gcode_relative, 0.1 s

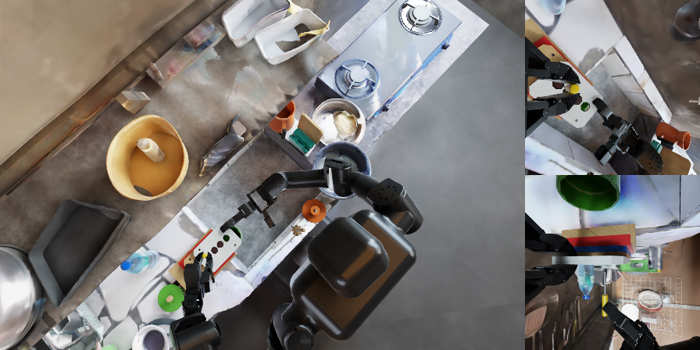R 370 203 194, 13 99 0, 0 0 100, 12. L 333 313 320, 44 -48 -76, -74 -67 0, 16. Camera 245 97 1472, 13 -13 -98, -71 -70 0

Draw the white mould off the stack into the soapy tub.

T1 G91 G1 X-0.3 Y0.3 Z-0.8 A0.1 B0.2 C-0.2 S0.0
T2 G91 G1 X0.7 Y-5.0 Z0.0 A0.1 B-0.2 C-1.8 S0.0
